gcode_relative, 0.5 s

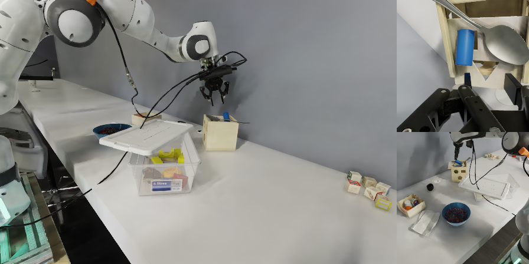R 788 -163 212, 33 -6 -94, -68 68 -28, 46. Camera 60 -749 367, 68 66 -32, 71 -71 6

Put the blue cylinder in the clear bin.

G91 G1 X4.6 Y-19.3 Z5.2 A0.2 B-0.3 C-2.1 S46.3
